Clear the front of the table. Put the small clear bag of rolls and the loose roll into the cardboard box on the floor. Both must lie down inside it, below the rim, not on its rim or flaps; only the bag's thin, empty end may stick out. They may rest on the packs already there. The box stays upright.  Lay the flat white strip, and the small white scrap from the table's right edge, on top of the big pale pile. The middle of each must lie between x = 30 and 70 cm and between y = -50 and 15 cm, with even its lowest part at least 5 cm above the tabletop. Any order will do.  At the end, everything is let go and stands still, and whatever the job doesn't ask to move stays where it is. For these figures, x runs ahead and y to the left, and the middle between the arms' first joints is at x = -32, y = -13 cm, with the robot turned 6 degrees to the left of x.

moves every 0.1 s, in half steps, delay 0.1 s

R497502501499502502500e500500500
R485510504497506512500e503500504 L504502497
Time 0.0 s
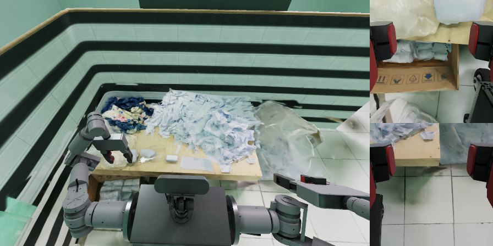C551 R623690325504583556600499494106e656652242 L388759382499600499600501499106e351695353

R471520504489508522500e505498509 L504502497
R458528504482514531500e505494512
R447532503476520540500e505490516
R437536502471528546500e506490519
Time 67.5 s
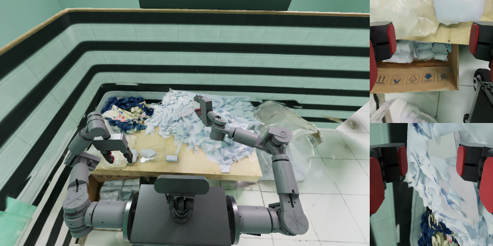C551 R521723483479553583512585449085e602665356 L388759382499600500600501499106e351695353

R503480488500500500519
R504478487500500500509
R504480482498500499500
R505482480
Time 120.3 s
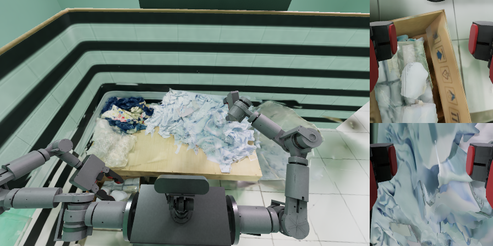C551 R577721468507578562515561422106e615650349 L386775335545587480480487403106e322647298

R497502501
R497504501
R500504500
R500504500
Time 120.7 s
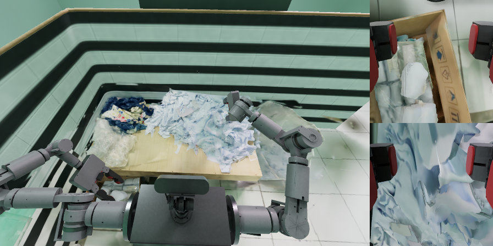C551 R578721468506578562515561422106e615650349 L386775335545587480480487403106e322647298

R500504500
R498504499
hold
hold
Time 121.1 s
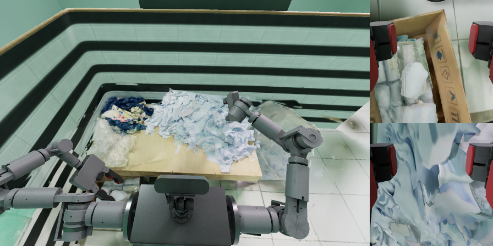C551 R577722468506578562516561422106e615650349 L386775335545587480480487403106e322647298

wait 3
R495502502
R490500502
R491500500
R494500499
R494500499
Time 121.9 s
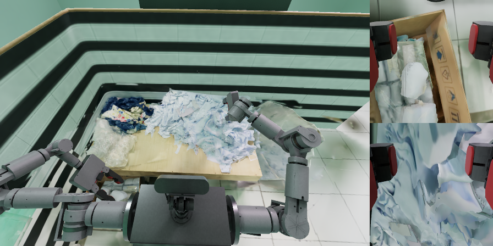C551 R577722468506578562515561422106e615650349 L386775335545587480480488403106e322647298

R493500501
R493500501
R496500500
R496500500
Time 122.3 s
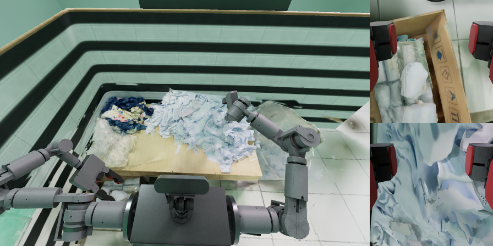C551 R576722468506578562515561422106e614650349 L386775335545587480480488403106e322647298

R496500500
R496500500
R496500500
R494500499
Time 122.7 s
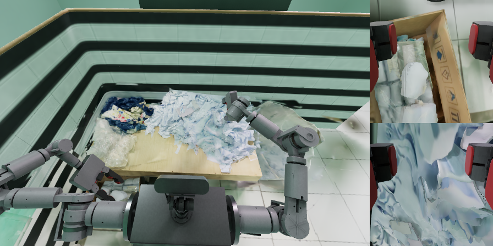C551 R575722468506578562515561422106e613650350 L386775335545587480480488403106e322647298

R496500500
hold
R496500500
R496500500
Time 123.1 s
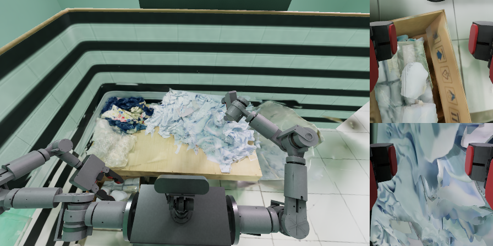C551 R574722469507578562515561422106e612650350 L386775335545587480480488403106e322647298

R494500499
R494500499
hold
hold
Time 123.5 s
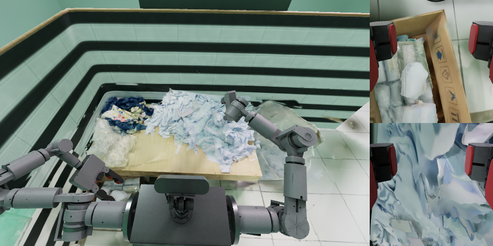C551 R573722469507578562515561422106e611650350 L386775335545587480480488403106e322647298

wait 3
R496496498500504500500
R492494498
R491496500
R494498499
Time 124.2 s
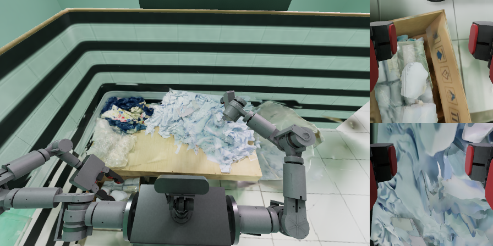C551 R571721468507578562514561422106e609650350 L386775335545587480480488403106e322647298

R496498500
R496498500
R496498500
hold
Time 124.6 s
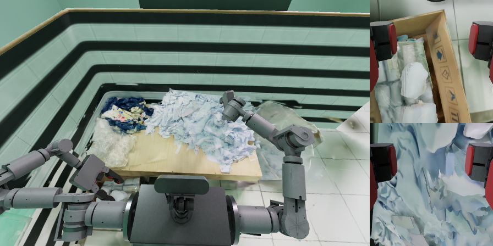C551 R570721468507578562514561422106e608650350 L386775335545587480480488403106e322647298

R497500501
R497500501
R496498500
R496498500
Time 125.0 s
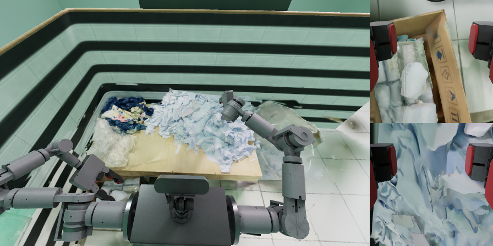C551 R569721468507578562514561422106e608650350 L386775335545587480480488403106e322647298

R496498500
hold
hold
hold
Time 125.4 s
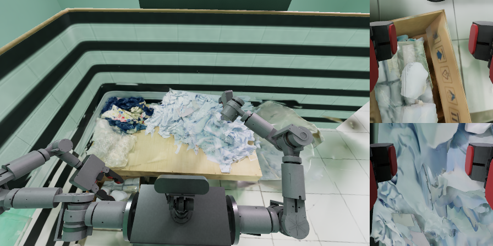C551 R568721468507578562514561422106e607650351 L386775335545587480480488403106e322647298

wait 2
R495498502
R490498502
R486498502
R486498502
R491494500
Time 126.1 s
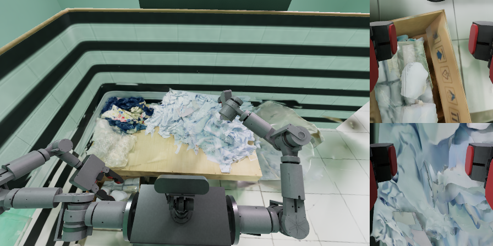C551 R566720469507578562514561422106e605650351 L386775335545587480480488403106e322647298

R498490499
R500484500
R500480500
R500476500
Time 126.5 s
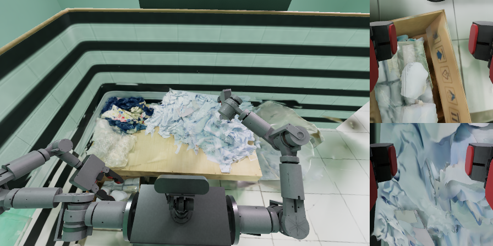C551 R566719469507578562513561422106e603649351 L386775335545587480480488403106e322647298

R501472498
R501482498
R501484498
R504478497
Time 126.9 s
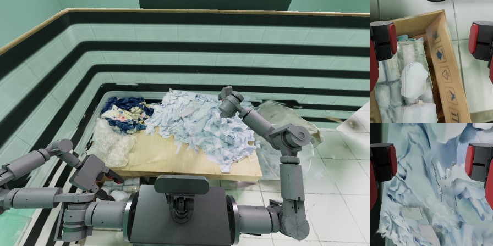C551 R566714469507578562513561422106e602647350 L386775335545587480480488403106e322647298

R503484499
R504482497
R504476495
R503488495
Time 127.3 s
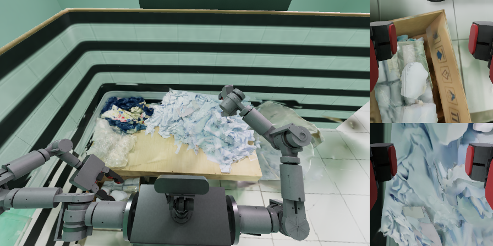C551 R567710468507578562513561422106e601645349 L386775335545587480480488403106e322647298

R501496498
hold
hold
hold
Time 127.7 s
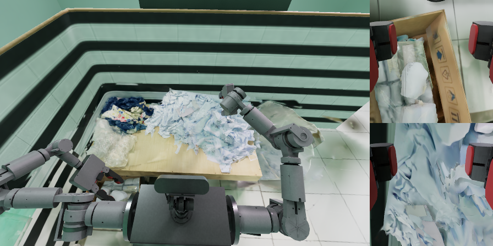C551 R567708468507578562513561422106e602644348 L386775335545587480480488403106e322647298

R505498498e510498498
R522490491499498502500e530494493
R546482478498496504500e556488485
R572474466496496505500e581484475
R586470451496496505500e594484464
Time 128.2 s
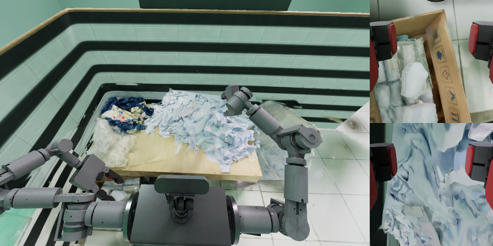C551 R571707465505579561514560422106e607643347 L386775335545587480480488403106e322647298

R593470434495494506500e610486449
R597472421496494509500e618492437
R596476409496492509500e619500425
R587484400496490507500e612508417
